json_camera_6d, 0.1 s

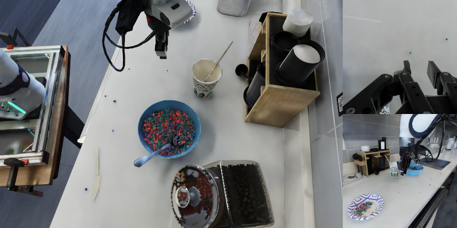R -24 -194 713, 3 43 90, 8 -90 43, 31. Camera 651, -1 -45 -90
{"arm": {"position": [-0.024, -0.194, 0.713], "rotation": [-0.996, -0.063, 0.060, 0.082, -0.901, 0.427], "gripper": 0.031}}

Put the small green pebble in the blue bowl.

{"arm": {"position": [-0.038, -0.222, 0.731], "rotation": [-0.994, -0.088, 0.065, 0.108, -0.890, 0.442], "gripper": 0.030}}
